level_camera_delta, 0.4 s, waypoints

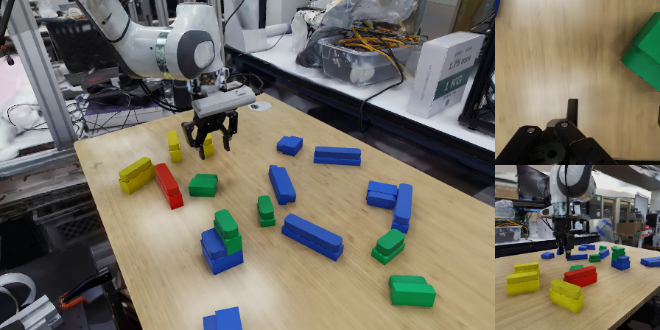R -106 430 709, 1 100 -2, -87 0 -49, 65. Camera 512, -3 56 83, 100 5 0

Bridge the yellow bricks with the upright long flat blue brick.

R600501371502474502501
